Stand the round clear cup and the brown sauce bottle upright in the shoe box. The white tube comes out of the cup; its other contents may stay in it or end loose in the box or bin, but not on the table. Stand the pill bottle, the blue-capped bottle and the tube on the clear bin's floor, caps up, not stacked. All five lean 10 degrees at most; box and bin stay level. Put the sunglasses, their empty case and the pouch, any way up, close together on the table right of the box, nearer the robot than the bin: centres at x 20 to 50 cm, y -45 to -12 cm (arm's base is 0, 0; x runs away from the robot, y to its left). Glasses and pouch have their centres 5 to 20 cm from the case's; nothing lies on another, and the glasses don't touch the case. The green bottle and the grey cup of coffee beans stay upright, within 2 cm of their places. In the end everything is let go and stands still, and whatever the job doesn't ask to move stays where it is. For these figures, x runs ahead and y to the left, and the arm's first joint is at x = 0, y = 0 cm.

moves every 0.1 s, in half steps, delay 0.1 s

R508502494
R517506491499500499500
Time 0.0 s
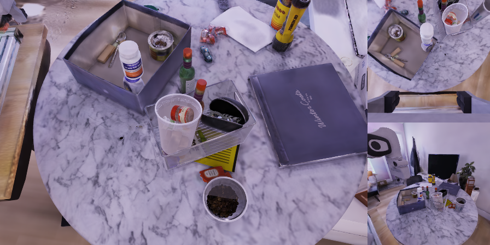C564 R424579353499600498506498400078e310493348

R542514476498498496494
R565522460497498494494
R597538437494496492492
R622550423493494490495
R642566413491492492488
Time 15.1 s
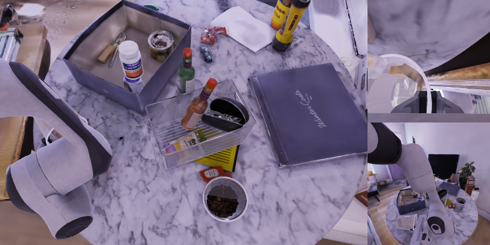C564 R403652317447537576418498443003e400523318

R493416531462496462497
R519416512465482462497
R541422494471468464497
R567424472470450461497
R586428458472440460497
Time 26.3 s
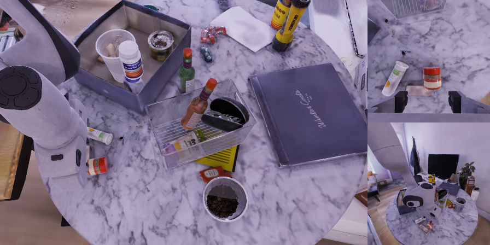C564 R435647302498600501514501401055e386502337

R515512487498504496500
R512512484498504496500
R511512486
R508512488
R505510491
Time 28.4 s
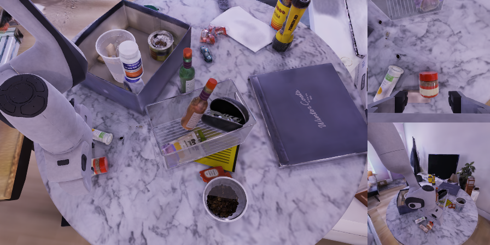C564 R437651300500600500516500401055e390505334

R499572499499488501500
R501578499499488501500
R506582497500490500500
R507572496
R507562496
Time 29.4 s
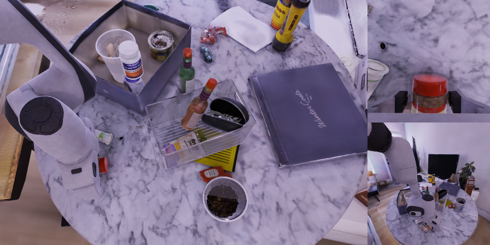C564 R436665300500600500523500403055e399516327

R506510500500500500495
R503510500500500500494
R503510500500500500494
R501506499500500500494
R501504499500500500494
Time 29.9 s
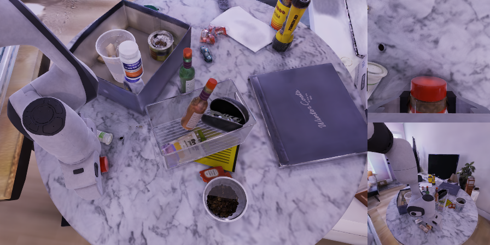C564 R437666300500600500523500403044e399516327

R500504500500500500495
R499504499499500501495
R497504500499500501507
R497504500
R497504500
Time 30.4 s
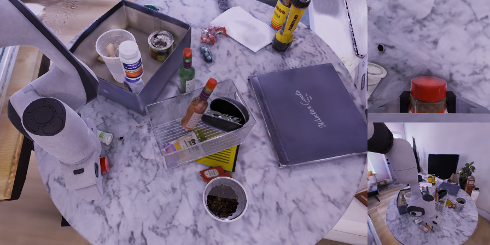C564 R437666300500600500523500403044e399516327

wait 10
R499494501
R499484501
R500456514500502503500
R501430528501504501500
R505396562501508501500
R506368596503512500500
R503350626503516500500
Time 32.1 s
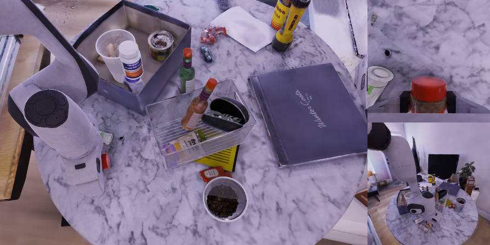C564 R440660304500600498521498402044e395511334

R499342644503518500500
R492346654504520501500
R487352657504520501500
R482366659506522503500
R481378658506522503500
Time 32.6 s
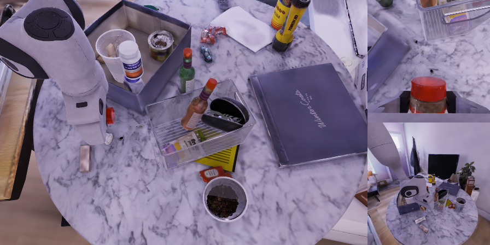C564 R446637331500600497512497401044e380497350

R481394660506524503500
R483408662504524501500
R485428665504524501500
R488444667503524503500
R492462652500522503500
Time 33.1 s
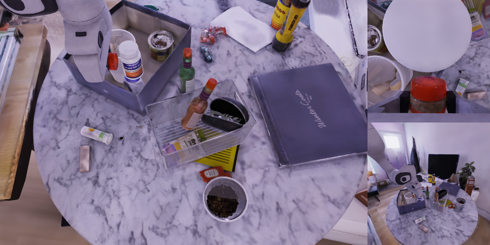C564 R447624363501600500499500400044e366491354

R497472635499520504500
R497490596499516504500
R498506564497514506500
R497534530497510506500
R496556510499508504500
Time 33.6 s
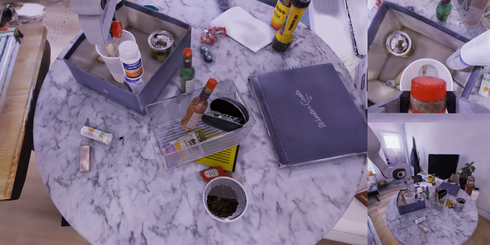C564 R448624383501600501492501400044e368493360

R497578503499506501500
R497594500
R497586500
R500572500
R503548500
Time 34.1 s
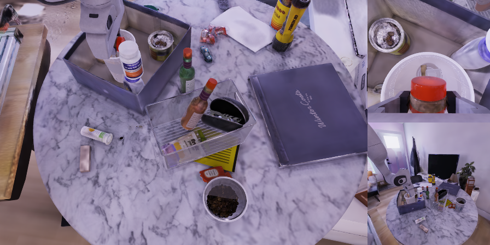C564 R446640383500600499489499401044e378498366

R504528501
R506508503
hold
R497498497
R499492499
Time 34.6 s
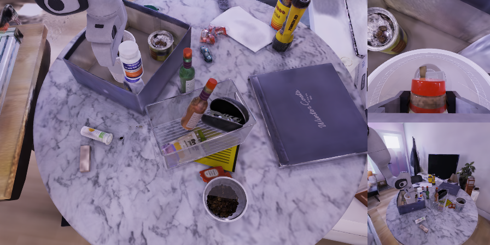C564 R447645383500600499489499401044e383502368

R497490497
R496488499
R496488499
R497488500
R496490502501500501514
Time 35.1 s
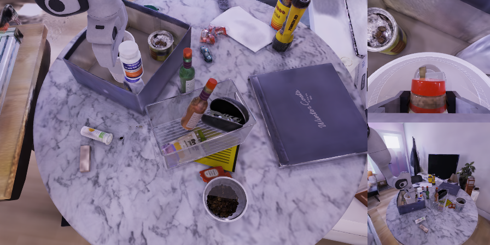C564 R448645383500600500489500401044e384502368

R494492500501500501509
R493494499
R493496499
R493498499
R496500499
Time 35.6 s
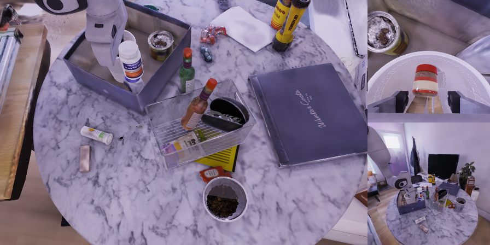C564 R447644383500600500489500401053e383501367

hold
hold
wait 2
R501490501
R501480501
R498450490499506499500
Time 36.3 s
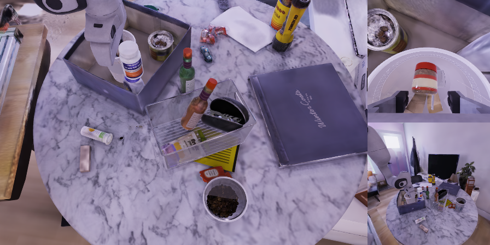C564 R447643383499600500489500401053e381500366

R495426479499512499500
R484404444499528499500
R475390416499542499500
R460386385499558499500
R451386369499568499500
